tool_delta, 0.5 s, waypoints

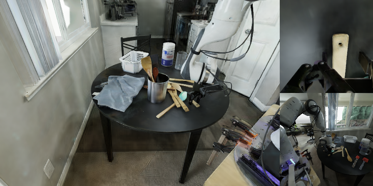R 366 602 784, -2 100 6, -93 0 -36, 58. Camera 616, 1 56 83, 100 -1 0

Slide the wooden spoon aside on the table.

R500500500500500500456
